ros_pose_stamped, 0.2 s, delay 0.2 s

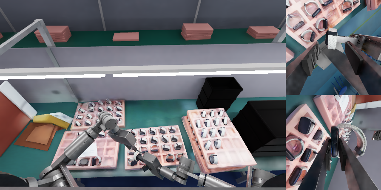R 371 26 187, 52 69 -50, 30 40 87, 12. L 402 74 265, -21 -45 -87, -42 -76 50, 43. Base. Camera 60 2 1116, 69 0 -73, 0 -100 0
right_pose: {position: {x: 0.3712, y: 0.0262, z: 0.1869}, orientation: {x: 0.274, y: 0.821, z: 0.474, w: 0.160}}
right_gripper: {position: 0.0116}
left_pose: {position: {x: 0.4019, y: 0.0737, z: 0.2653}, orientation: {x: 0.937, y: -0.235, z: -0.048, w: 0.253}}
left_gripper: {position: 0.0427}
base: {forward: 0.0000, left: 0.0000, turn_left: 0.000}

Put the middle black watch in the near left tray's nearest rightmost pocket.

right_pose: {position: {x: 0.3712, y: 0.0261, z: 0.1869}, orientation: {x: 0.274, y: 0.821, z: 0.474, w: 0.160}}
right_gripper: {position: 0.0000}
left_pose: {position: {x: 0.4014, y: 0.0705, z: 0.2593}, orientation: {x: 0.934, y: -0.246, z: -0.044, w: 0.256}}
left_gripper: {position: 0.0426}
base: {forward: 0.0000, left: 0.0000, turn_left: 0.001}
